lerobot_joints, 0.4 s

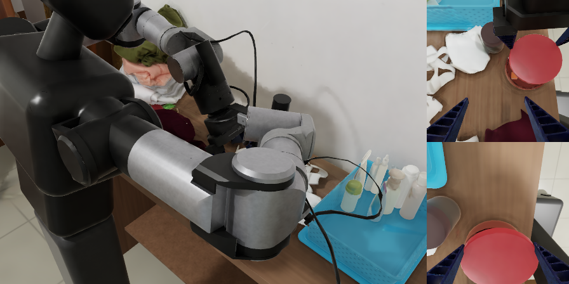R joints -10 -98 10 -128 -93 76 33, 236 -339 62, -4 -1 -100, -99 -11 4, 95. L joints -102 24 -76 -92 87 52 80, 308 -222 124, 5 -57 -82, -100 -8 0, 80. Camera -229 -708 790, 52 57 -64, 74 -67 0
{"right_j1.pos": -9.8, "right_j2.pos": -98.0, "right_j3.pos": 10.3, "right_j4.pos": -128.2, "right_j5.pos": -92.7, "right_j6.pos": 75.9, "right_j7.pos": 33.3, "right_grip.pos": 92, "left_j1.pos": -102.1, "left_j2.pos": 23.6, "left_j3.pos": -75.8, "left_j4.pos": -91.7, "left_j5.pos": 86.5, "left_j6.pos": 51.9, "left_j7.pos": 80.3, "left_grip.pos": 77}

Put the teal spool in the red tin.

{"right_j1.pos": -8.1, "right_j2.pos": -94.5, "right_j3.pos": 7.5, "right_j4.pos": -130.9, "right_j5.pos": -88.9, "right_j6.pos": 77.2, "right_j7.pos": 37.9, "right_grip.pos": 77, "left_j1.pos": -102.1, "left_j2.pos": 23.6, "left_j3.pos": -75.8, "left_j4.pos": -91.7, "left_j5.pos": 86.5, "left_j6.pos": 51.9, "left_j7.pos": 80.3, "left_grip.pos": 78}
